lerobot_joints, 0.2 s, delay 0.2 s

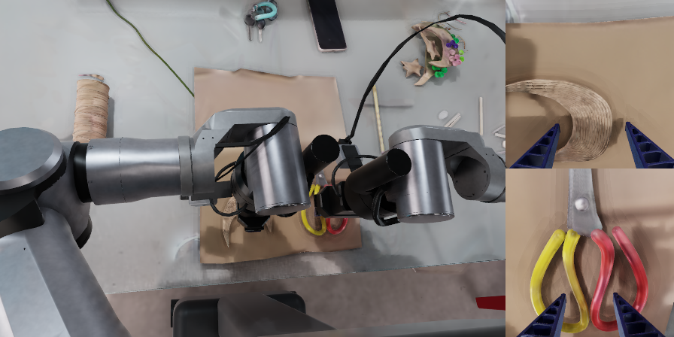R joints -58 -47 68 -123 -62 87 -4, 225 -99 30, 0 5 -100, 0 -100 -5, 45. L joints -58 43 -66 -119 62 88 -86, 249 73 35, -3 0 -100, 100 1 -3, 65. Camera 154 199 700, 23 -20 -95, -4 -98 20
{"right_j1.pos": -57.6, "right_j2.pos": -47.0, "right_j3.pos": 68.2, "right_j4.pos": -123.3, "right_j5.pos": -62.0, "right_j6.pos": 86.6, "right_j7.pos": -3.6, "right_grip.pos": 44, "left_j1.pos": -58.4, "left_j2.pos": 43.3, "left_j3.pos": -66.0, "left_j4.pos": -118.7, "left_j5.pos": 62.5, "left_j6.pos": 88.5, "left_j7.pos": -86.1, "left_grip.pos": 63}

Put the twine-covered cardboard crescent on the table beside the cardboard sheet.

{"right_j1.pos": -57.6, "right_j2.pos": -47.0, "right_j3.pos": 68.2, "right_j4.pos": -123.3, "right_j5.pos": -61.9, "right_j6.pos": 86.5, "right_j7.pos": -3.7, "right_grip.pos": 45, "left_j1.pos": -58.3, "left_j2.pos": 43.1, "left_j3.pos": -67.2, "left_j4.pos": -117.8, "left_j5.pos": 61.9, "left_j6.pos": 87.3, "left_j7.pos": -85.9, "left_grip.pos": 62}
